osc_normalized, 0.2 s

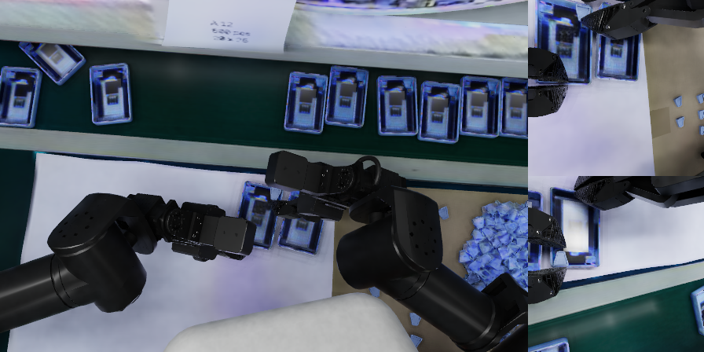R 316 5 36, 7 50 -87, 99 -13 0, 25. L 225 49 22, -8 -53 -85, -99 14 0, 2. Camera 185 18 953, 17 1 -98, 7 -100 0

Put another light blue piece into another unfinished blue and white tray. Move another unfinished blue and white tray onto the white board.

[-0.001, -0.003, -0.004, 0.000, 0.000, 0.000, 0.55, 0.000, 0.000, 0.000, 0.000, 0.000, 0.000, 1.00]
